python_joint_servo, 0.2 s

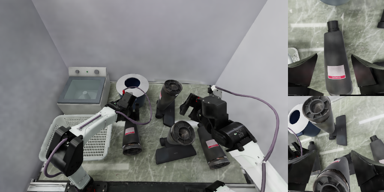R joints 29 67 75 -40 21 34, 317 -176 318, 87 7 -48, -10 -94 -32, 87. L joints -28 98 75 -36 -12 -29, 363 132 121, 53 -5 -85, 5 -99 9, 87. Camera -60 33 867, 63 2 -78, 6 -100 2
right.servo_j([0.508, 1.170, 1.312, -0.693, 0.373, 0.602])
right.gripper.move(0.087)
left.servo_j([-0.489, 1.712, 1.303, -0.636, -0.211, -0.508])
left.gripper.move(0.087)

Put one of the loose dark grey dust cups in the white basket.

left.servo_j([-0.517, 1.760, 1.300, -0.597, -0.299, -0.604])
